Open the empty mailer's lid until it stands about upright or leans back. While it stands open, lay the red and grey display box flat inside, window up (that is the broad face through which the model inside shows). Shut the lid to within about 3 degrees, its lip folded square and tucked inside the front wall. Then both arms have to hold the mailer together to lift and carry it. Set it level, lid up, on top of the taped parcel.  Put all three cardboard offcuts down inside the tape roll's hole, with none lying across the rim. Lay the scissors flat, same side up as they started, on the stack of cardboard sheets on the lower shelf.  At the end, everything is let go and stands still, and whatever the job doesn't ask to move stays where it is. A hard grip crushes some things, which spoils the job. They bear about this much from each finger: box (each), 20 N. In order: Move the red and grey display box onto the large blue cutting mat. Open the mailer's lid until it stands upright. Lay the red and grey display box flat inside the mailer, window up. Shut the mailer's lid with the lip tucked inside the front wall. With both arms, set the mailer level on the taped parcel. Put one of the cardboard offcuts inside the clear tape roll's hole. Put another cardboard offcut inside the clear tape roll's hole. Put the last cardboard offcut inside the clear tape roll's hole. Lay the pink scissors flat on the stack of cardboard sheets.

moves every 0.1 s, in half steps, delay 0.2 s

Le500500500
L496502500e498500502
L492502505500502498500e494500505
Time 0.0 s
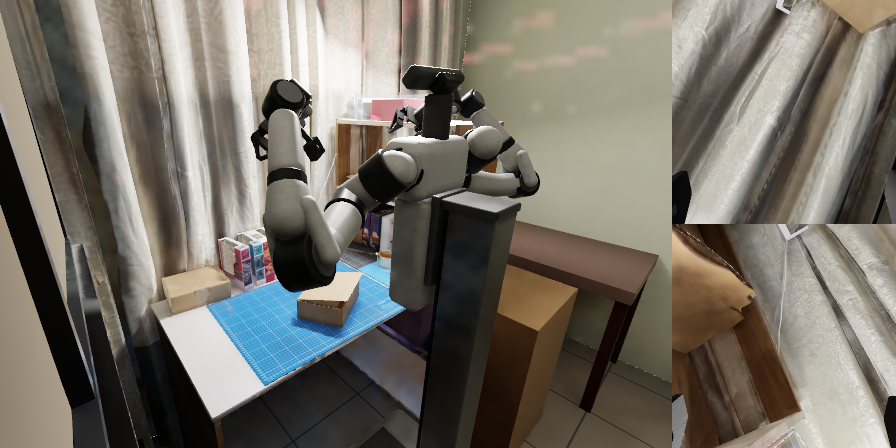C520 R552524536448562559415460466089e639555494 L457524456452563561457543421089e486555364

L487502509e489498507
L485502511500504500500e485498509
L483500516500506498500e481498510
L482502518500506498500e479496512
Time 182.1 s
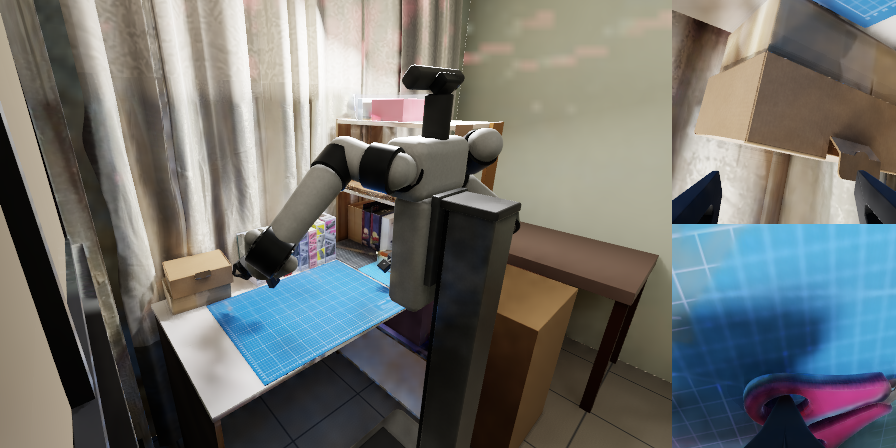C520 R564666547504598522443484581000e628582488 L416630498430557544460520410061e467566396

R469504465495476492500
R465504465495474492500
R461504467495474492500
R459502474495474492500
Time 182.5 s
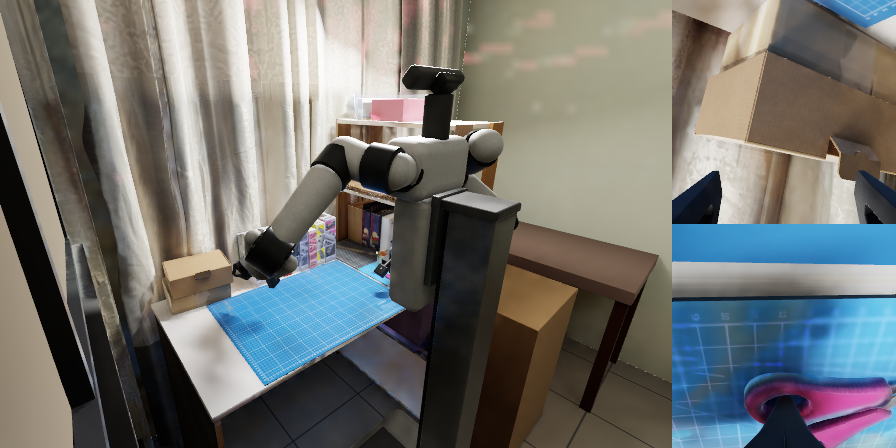C520 R557666541505598521430489571000e626582491 L416630498430557544460520410061e467566396

R458502478495478492500
R454502480495480494500
R452502482498482496500e469508517
R453504486497482494500e467510517
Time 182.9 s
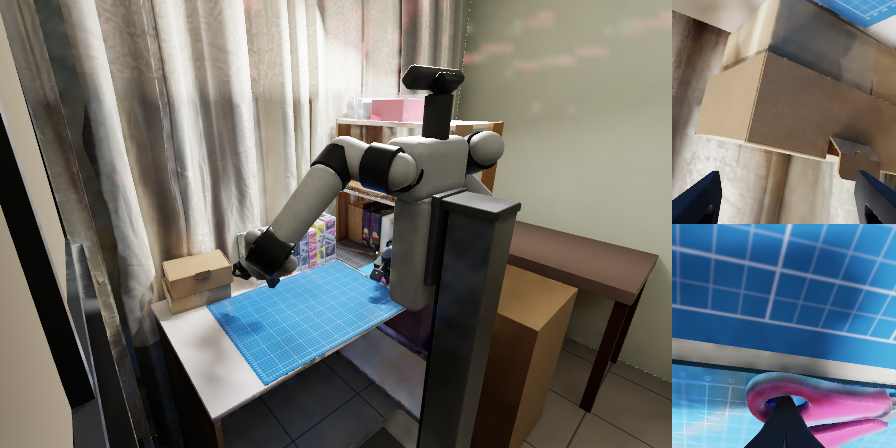C520 R549666536507598520419494558000e622583493 L416630498430557544460520410061e467566396

R451502490497486494500
R449502489498488496500
R448502485498488498500
R451502486498488498500
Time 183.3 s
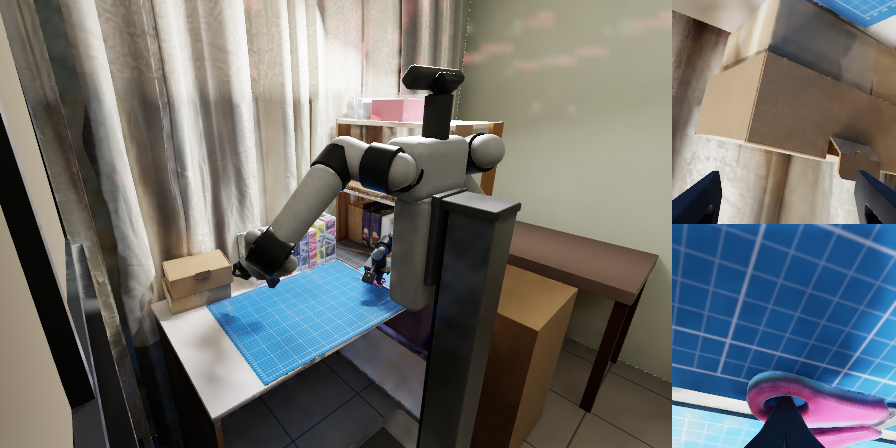C520 R539666534509598520413497550000e616585496 L416630498430557544460520410061e467566396

R463502491498490498500
R473502492498492498500
R490496497
R496488498e499488516
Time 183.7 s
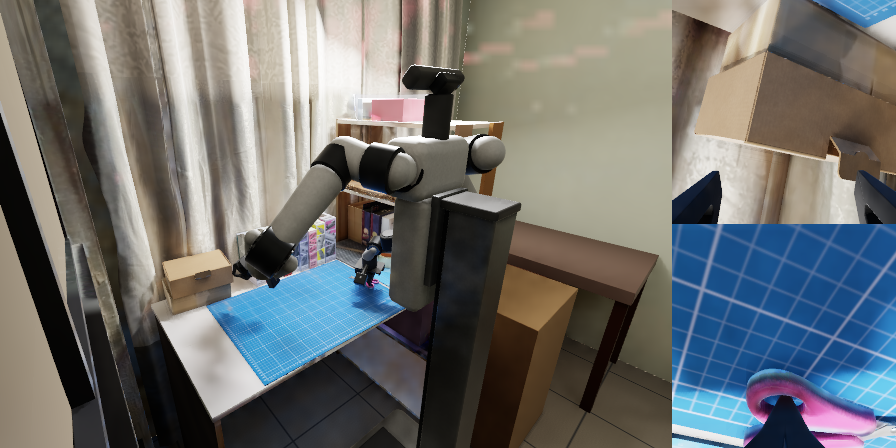C520 R532666532508598520410499544000e611587497 L416630498430557544460520410061e467566396

R502472500498498498505e508480523
R502456504500500500505
R517450529500496500525
R528450548498490500525
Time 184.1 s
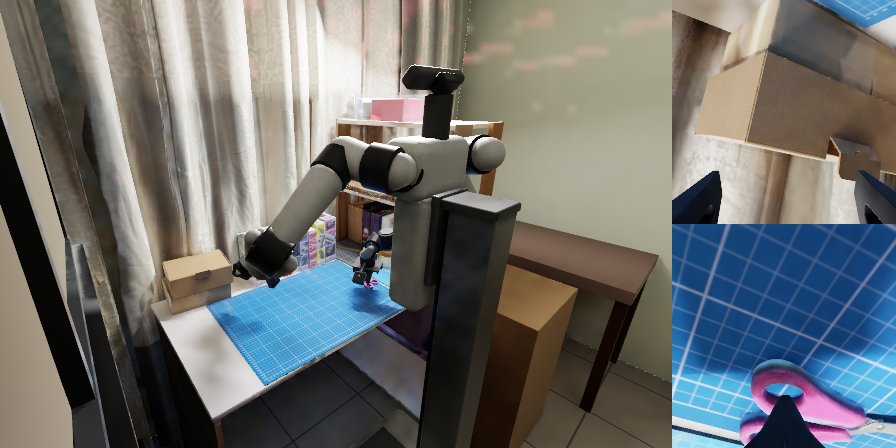C520 R531662532509598520410499543000e611584500 L416630498430557544460520410061e467566396

R533460555502490498527
R522470540502490500515e520450540
R511488515498494500508e510468525
R503494506
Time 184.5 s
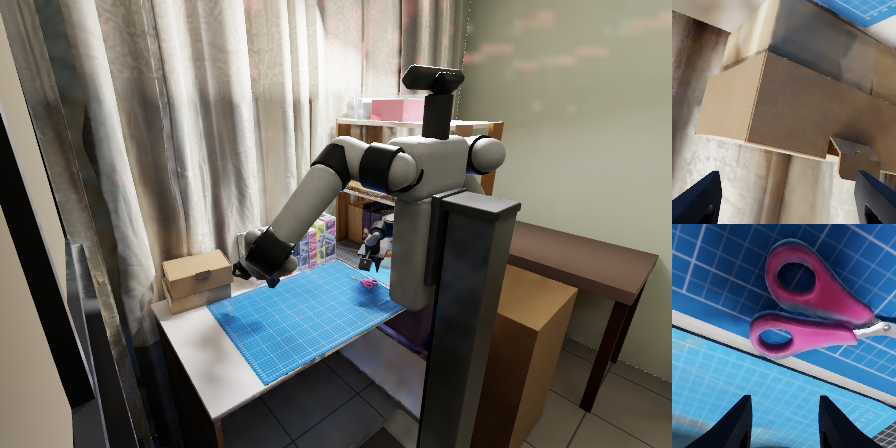C520 R536654540508598520408500539036e616578505 L416630498430557544460520410061e467566396

hold
R498500496
R498500496
R496500496
R496500496
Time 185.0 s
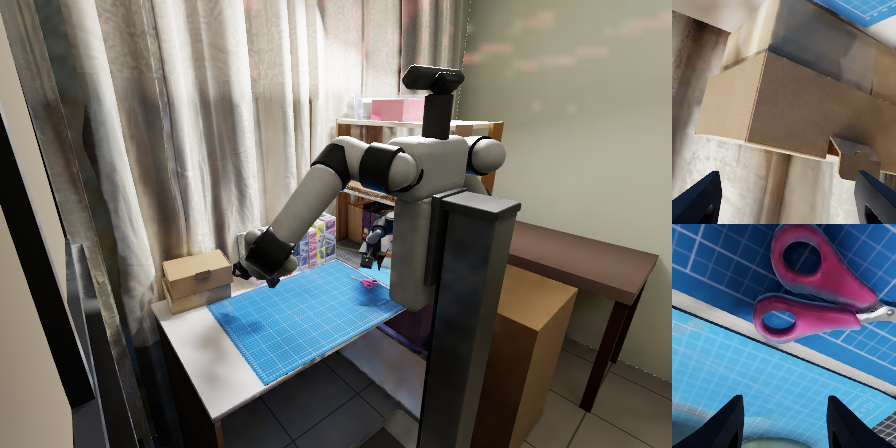C520 R537653541509598520408501538037e617575508 L416630498430557544460520410061e467566396

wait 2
R492502499500502502500e496504498
R471510495499508506500e482516496
R445520491495516511500e459532492
R414526480491522515500e435546488
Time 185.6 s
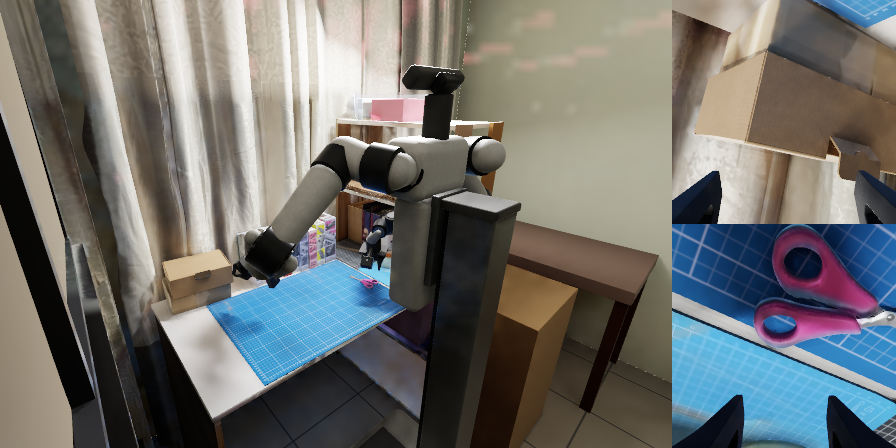C520 R534655540507598518409499541037e612578507 L416630498430557544460520410061e467566396

R385522470491526517500e412550486
R362512458492524519500e394546486
R347498450494520519500e384536484
R342484446496516518500e380526485
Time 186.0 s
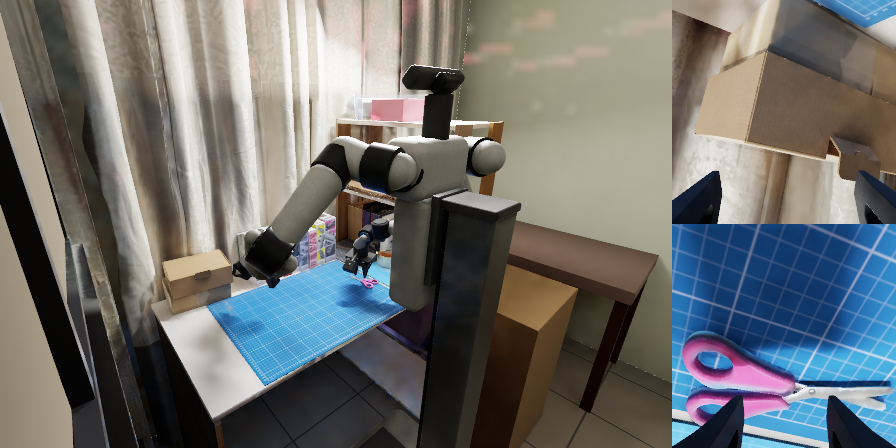C520 R516660533500599510416495554037e600584505 L416630498430557544460520410061e467566396

R348472444495514516500e382514485
R367466450497510514500e396502487
R398466461501506510500e419496489
R438476478503504506500e449496493
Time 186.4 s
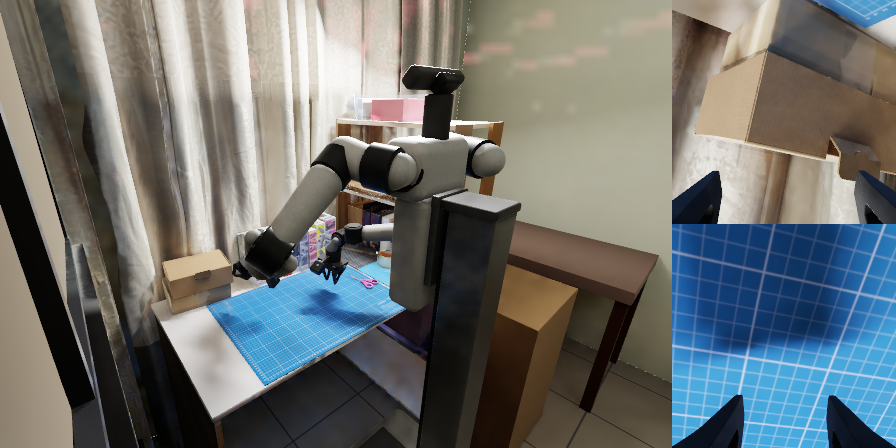C520 R488656521490599506423489562037e580589502 L416630498430557544460520410061e467566396

R475490492e478498496
R496500502
R505506506
R505504506
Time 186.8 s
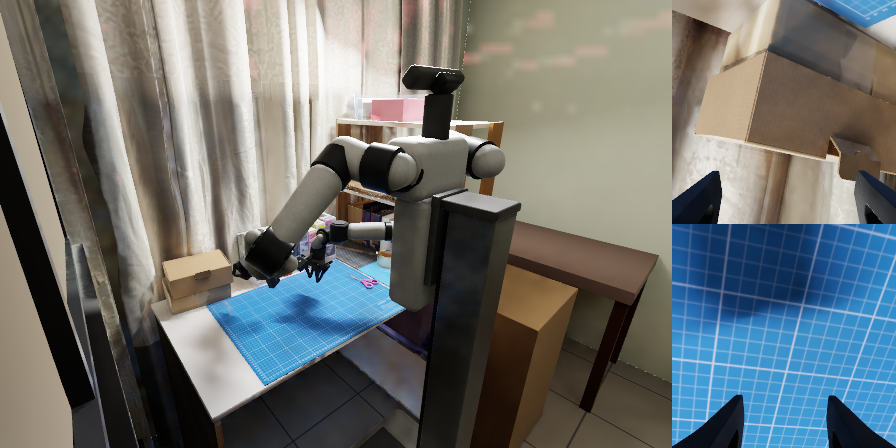C520 R478652517486599505424486563037e572588500 L416630498430557544460520410061e467566396

R505502506
R505502506
hold
hold
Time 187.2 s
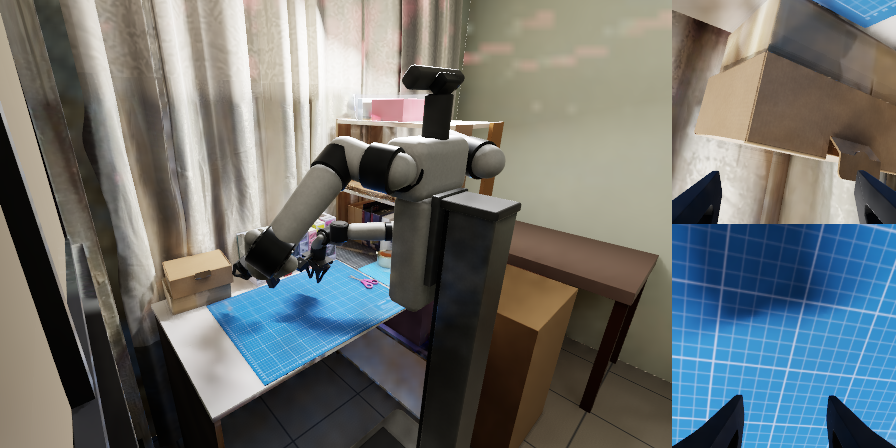C520 R479653518487599506424486564037e571588500 L416630498430557544460520410061e467566396

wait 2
R496500500502496500500e498496504
R482494502510484503500e495488512
R462488501521466508500e490478525
R447482497529450509500e485466535
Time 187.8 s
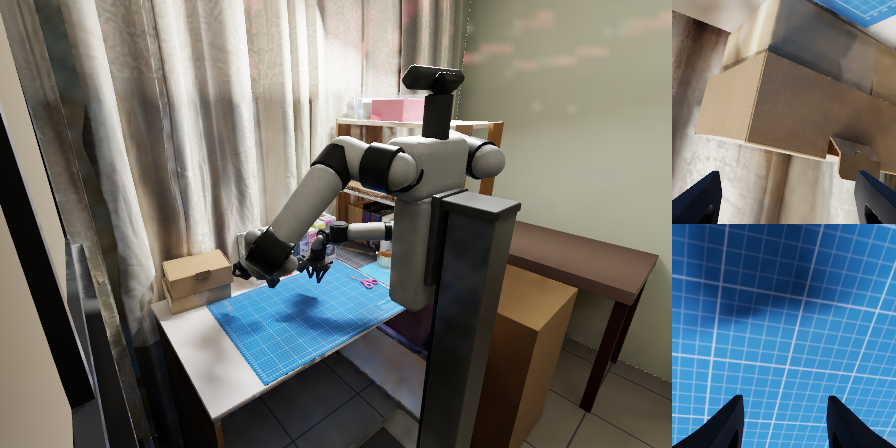C520 R478653518486599509422484560037e571586502 L416630498430557544460520410061e467566396

R445482493533438511500e482454546
R449486487535426511500e483442552
R463496485537418509500e481430554
R487508487535414505500e483420554
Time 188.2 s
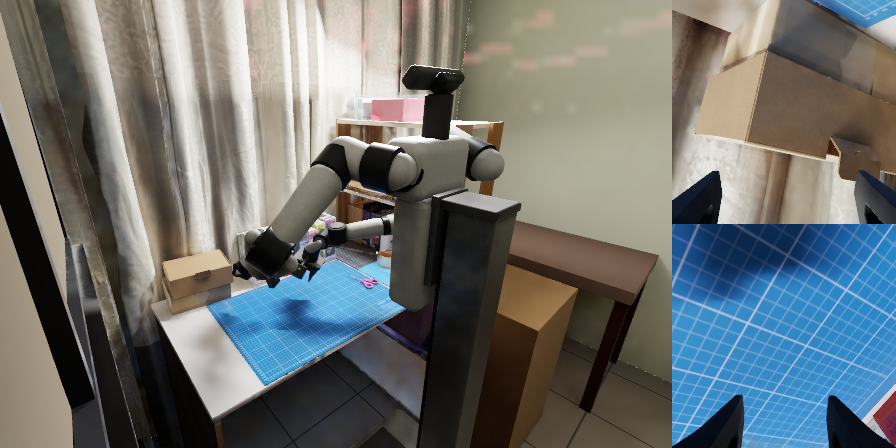C520 R467650515471593523407467516037e568578509 L416630498430557544460520410061e467566396

R518518494528412497500e485412554
R551526511523416490500e486406549
R586530536516422482500e490402543
R614526562510432473500e493400535
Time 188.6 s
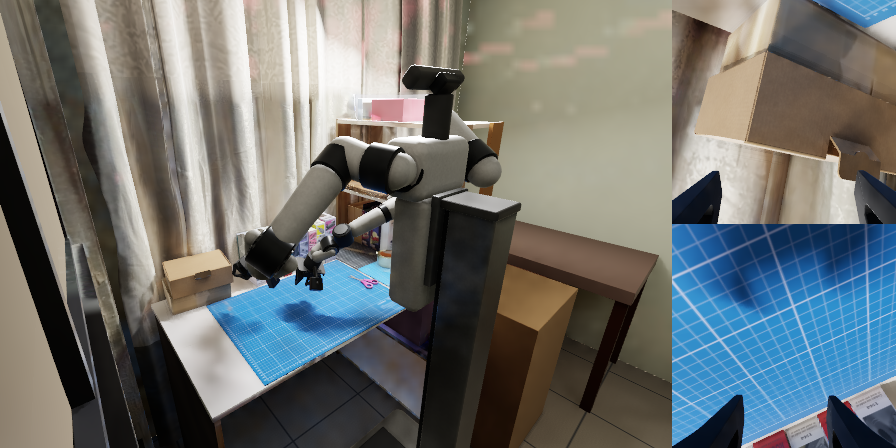C520 R469655511457589518418471450037e564562519 L416630498430557544460520410061e467566396

R635512588507444467500e497402528
R640492604505456465500e500406520
R638476606501470466500e503414514
R626462603499482468500e505424508
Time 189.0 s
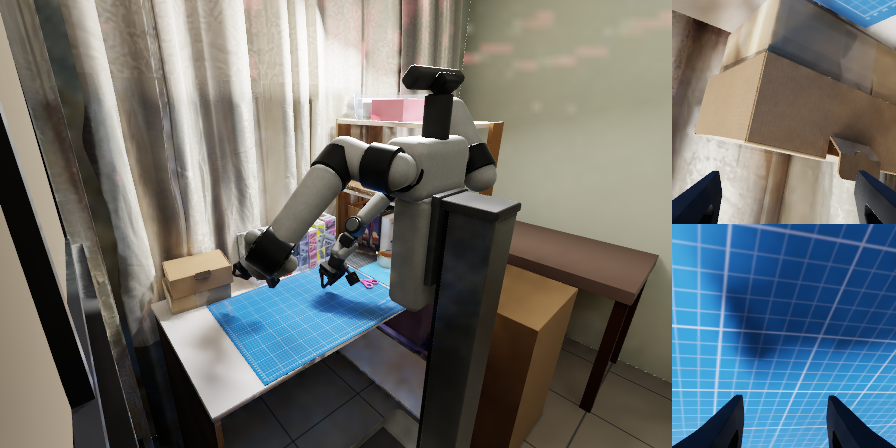C520 R497660524473596506444490418037e563544525 L416630498430557544460520410061e467566396

R607456589498490474500e504438504
R576458563498494480500e504454502
R545472534497498488500e502472500
R517488509e500490500
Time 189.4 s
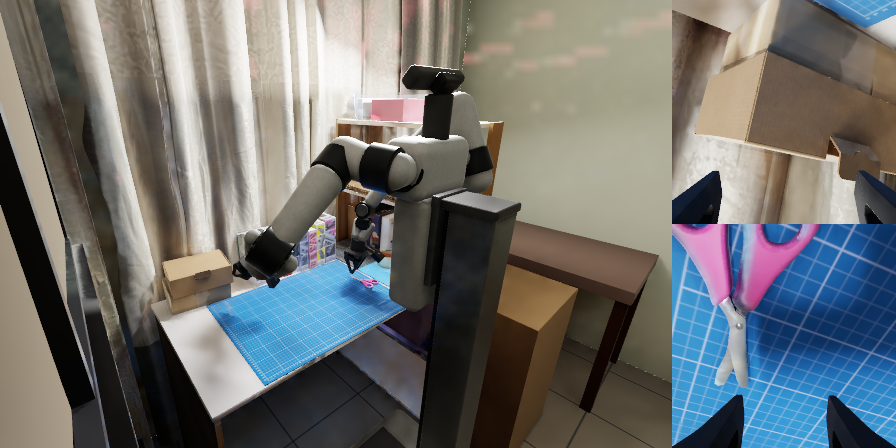C520 R520653543492600505452500412037e564532526 L416630498430557544460520410061e467566396

R504498496
R499500490
R499500490
R499500492
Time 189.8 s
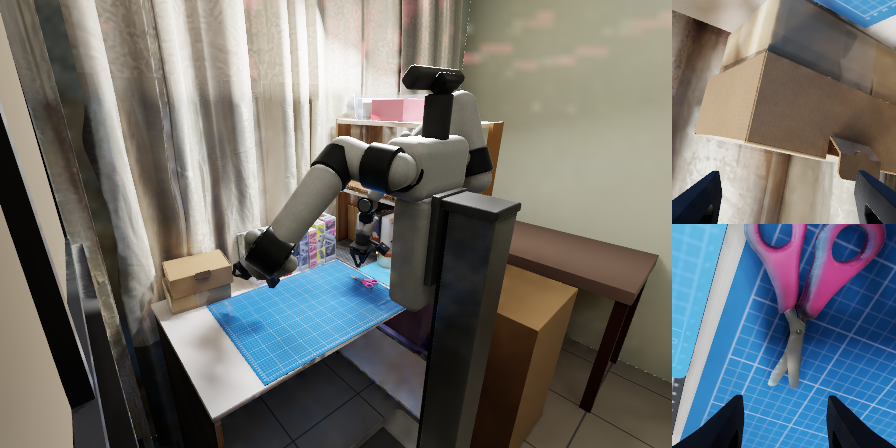C520 R523651545494600505452501412037e565529526 L416630498430557544460520410061e467566396

R499502492
R499502494
R502502496
hold
R500510496
R498518496
R498538496
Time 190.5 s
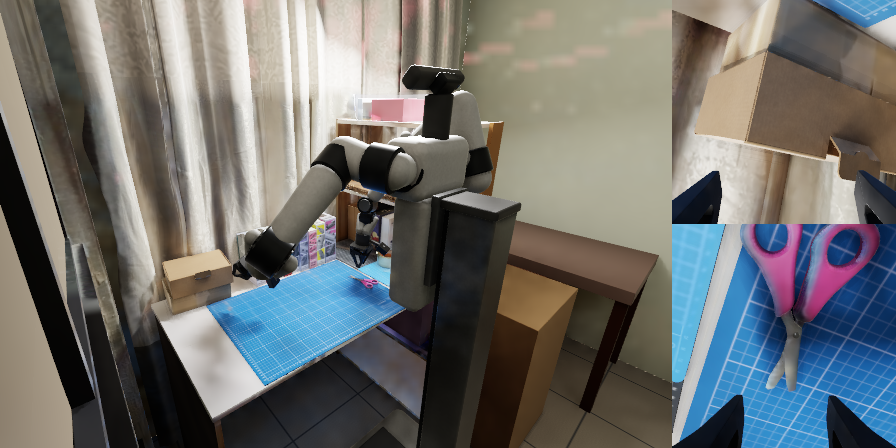C520 R523651545494600504451501413037e564530526 L416630498430557544460520410061e467566396

R493550491
R495540490
R493532491
R490528499
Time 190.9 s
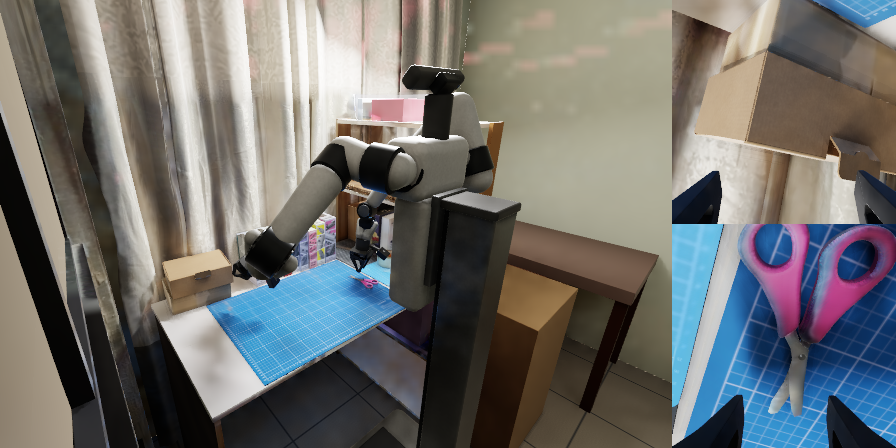C520 R524659544495600503451500413037e563535525 L416630498430557544460520410061e467566396

R492530499502500502500
R493528495
R494518497
R494514499
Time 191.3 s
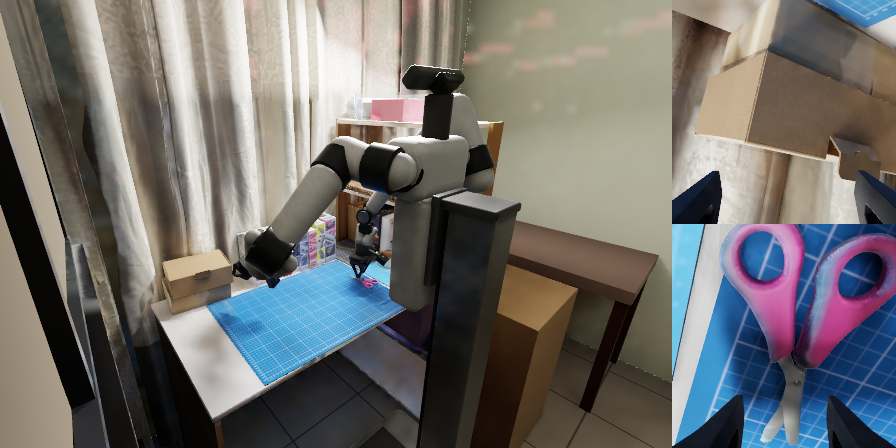C520 R523664544495600503450501413037e561540524 L416630498430557544460520410061e467566396

R492514501
R494518499
R494514497
R494512497
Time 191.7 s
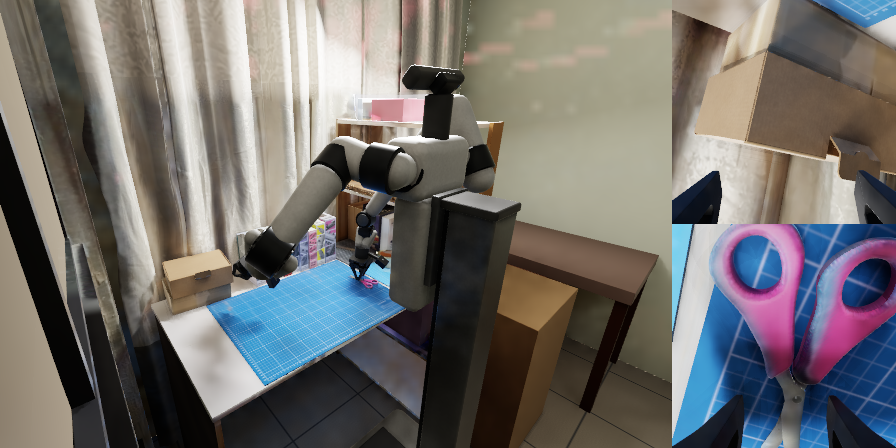C520 R523666545495600504450501413037e560542523 L416630498430557544460520410061e467566396

R494510501
R494508501500500502492
R494506499500500502492
R496502498500498502485
